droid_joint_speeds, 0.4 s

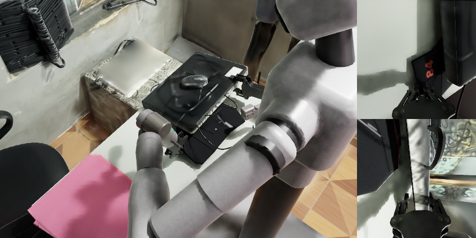R joints -41 34 -24 -115 -65 32 -18, 324 -211 67, 97 3 -23, 23 1 97, 45. L joints -30 54 55 -109 -139 46 56, 300 115 32, -2 -43 -90, -5 -90 44, 9. Camera -109 616 1002, 40 -48 -78, -77 -64 0

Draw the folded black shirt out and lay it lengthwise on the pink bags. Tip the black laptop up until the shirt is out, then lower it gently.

[0.00, 0.00, 0.00, 0.00, 0.00, 0.01, 0.01, 0.58, 0.05, 0.12, -0.05, 0.01, 0.04, 0.09, -0.16, 1.00]
